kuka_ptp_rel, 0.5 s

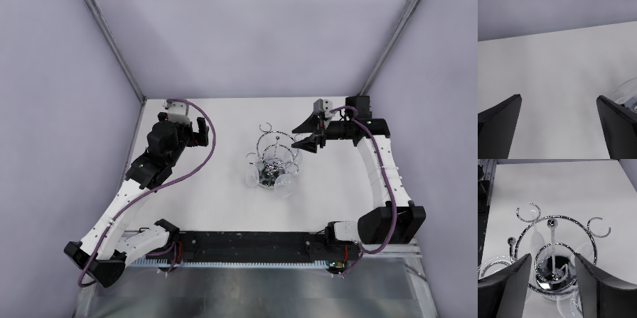R joints 0 77 80 -57 -75 -56, 274 -144 318, 13 97 -21, 99 -13 4, 50. L joints -29 55 63 -22 -16 -6, 310 189 336, 95 -20 -24, -20 -98 5, 87. Camera -168 16 962, 49 3 -87, 1 -100 -3

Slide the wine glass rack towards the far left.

R: PTP_REL {A1 4.60, A2 -2.41, A3 -8.92, A4 16.87, A5 3.09, A6 10.73}
R: GRIP(36.0)
